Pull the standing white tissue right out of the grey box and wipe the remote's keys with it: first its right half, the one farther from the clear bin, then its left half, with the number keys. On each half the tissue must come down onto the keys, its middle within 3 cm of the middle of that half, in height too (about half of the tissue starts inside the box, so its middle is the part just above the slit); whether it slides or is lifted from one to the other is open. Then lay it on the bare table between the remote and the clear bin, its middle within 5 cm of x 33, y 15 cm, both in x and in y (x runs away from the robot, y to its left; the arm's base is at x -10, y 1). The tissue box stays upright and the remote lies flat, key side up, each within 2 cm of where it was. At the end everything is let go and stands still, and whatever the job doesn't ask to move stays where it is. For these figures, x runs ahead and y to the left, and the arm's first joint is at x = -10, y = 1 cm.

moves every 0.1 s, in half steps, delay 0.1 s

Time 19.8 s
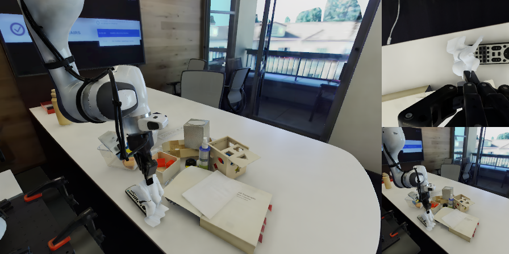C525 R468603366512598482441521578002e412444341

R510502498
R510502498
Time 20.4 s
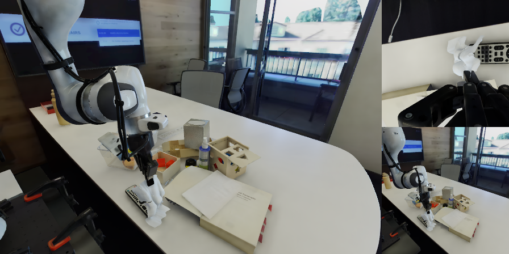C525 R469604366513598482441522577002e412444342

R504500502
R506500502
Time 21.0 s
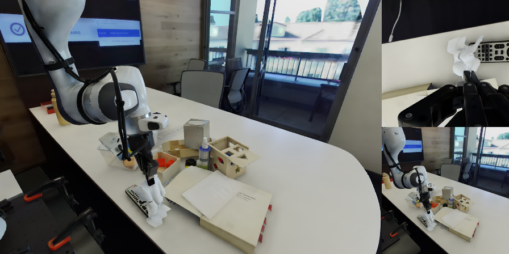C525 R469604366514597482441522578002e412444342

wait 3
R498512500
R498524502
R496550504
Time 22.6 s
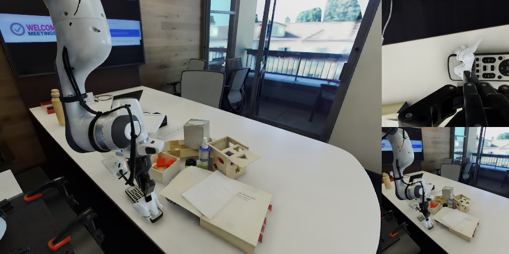C525 R463628373513597482440523577002e419462363

R462530546
R460524546
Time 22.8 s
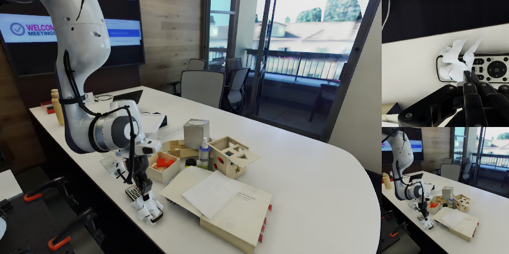C525 R459630377514597481440523577002e417464367

R460516546
R460508546
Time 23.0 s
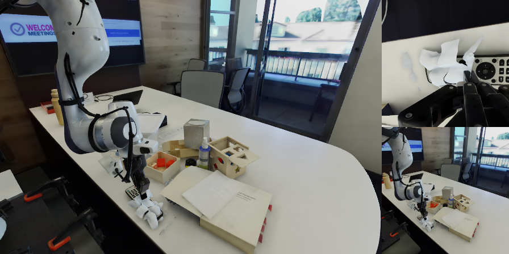C525 R456632380514597482440523577002e415466369

R460504544
R460500542
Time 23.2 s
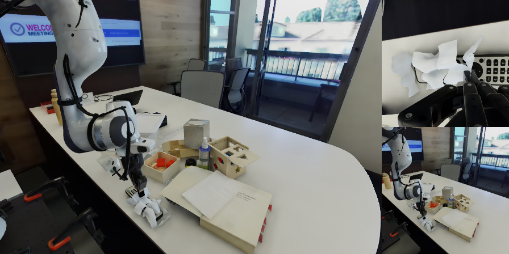C525 R454632383514597483440522577002e414466370

R458500540
R458500538
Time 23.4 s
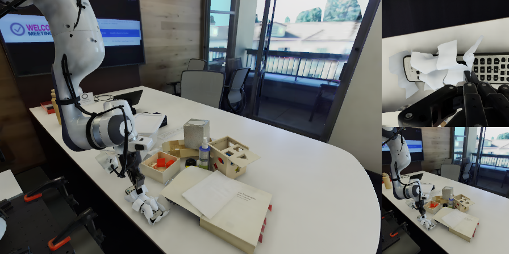C525 R450632388514598484440521577002e412466372

R458498538496504502498
R458498538496504502498
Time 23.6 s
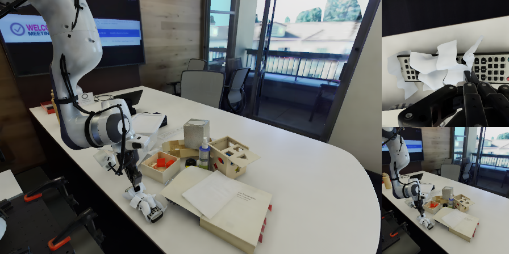C525 R447633391514598484440521577002e410466373

R458498538496504502498
R458496536496506500498
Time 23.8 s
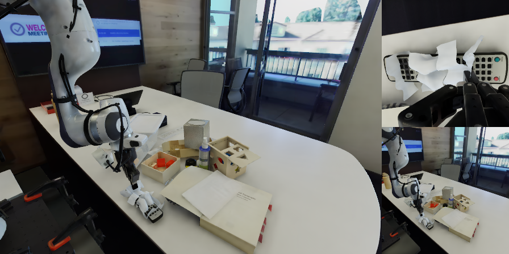C525 R445633393514598484440521577002e409466373

R458496536496506500498
R456496536496504500498
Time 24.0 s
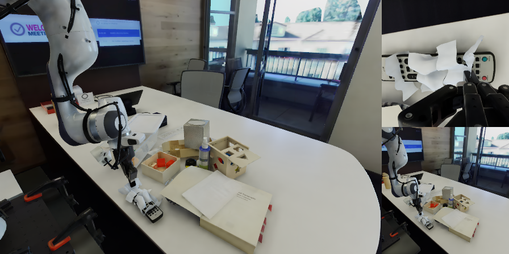C525 R442633397514598484440521577002e407466374

R456496536496504502498
R456496536496504502498
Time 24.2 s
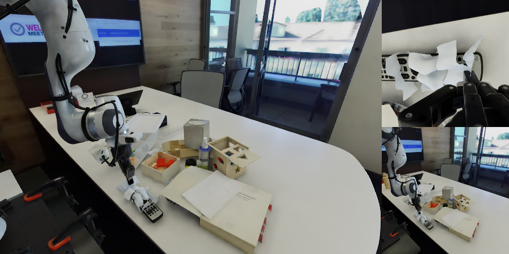C525 R439633400514598484440521577002e405466375

R456498538496502502498
R456500538494498500498
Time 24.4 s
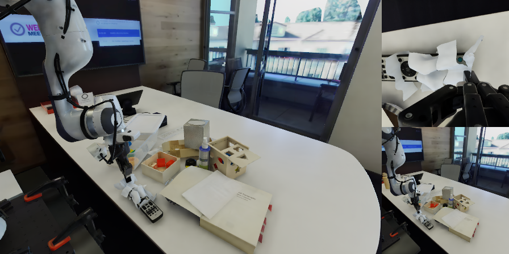C525 R436633403514598484439521577002e403466376

R450504540494490500498
R444508540496484500498
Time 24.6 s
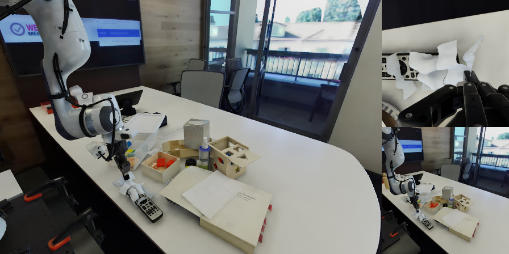C525 R432633408515598484437521575002e401467377

R436514538496472500498
R432520532496462500498
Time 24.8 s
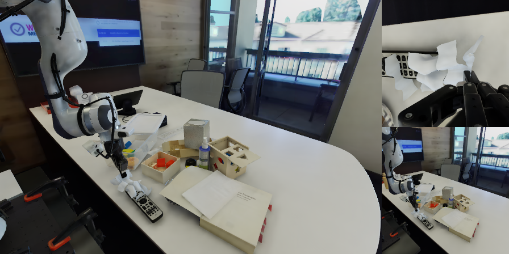C525 R427633411516598485433521571002e397468378

R452516520496468500498
R458516518496466500498
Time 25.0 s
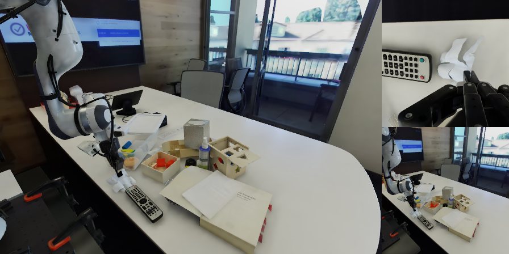C525 R423634413517598486429522567002e395468379

R466514518498466502498
R470512518498466502498
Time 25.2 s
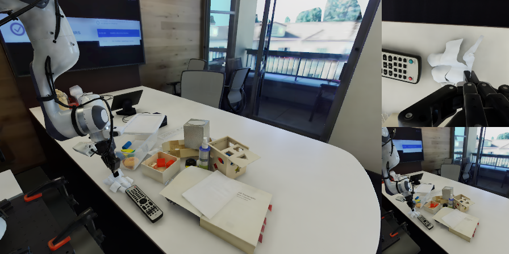C525 R418636414518597486423523559002e392470381

R480510514500474502498
R482508514500476500498
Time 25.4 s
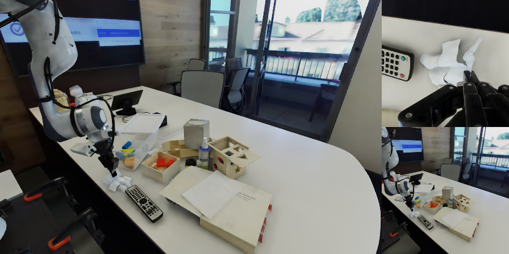C525 R416636415519597487420523555002e391470381

R484508512500478500498
R484506512500478500498
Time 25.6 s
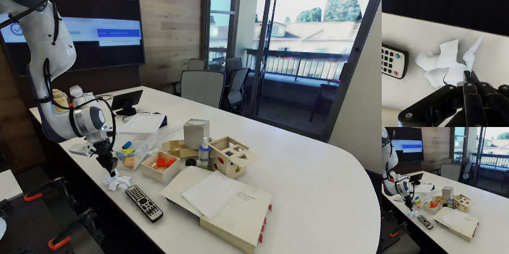C525 R414637416519597488417523551002e389471382

R484506510500480502498
R486506510500482502498
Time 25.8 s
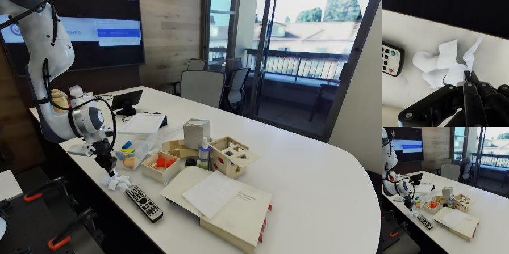C525 R413637417520597488415523548002e388471382

R494504508500486502498
R492504508500486500498
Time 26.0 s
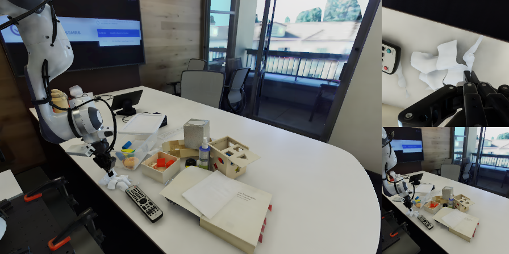C525 R411638418520597489413523544002e387472383

R490504508500486500498
R492504506500486500498
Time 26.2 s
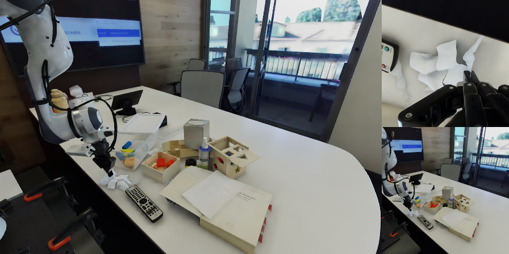C525 R411638418521597489413523543002e386472383

R496502504500490502498
R500500502502492502498
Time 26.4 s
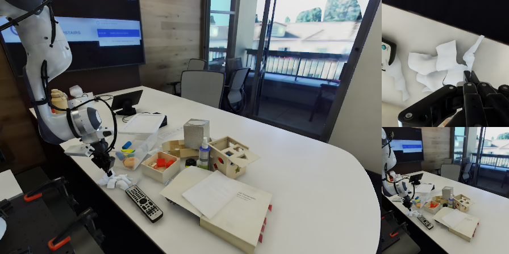C525 R410638418521597490412523541002e386472383

R504500502502494502498
hold
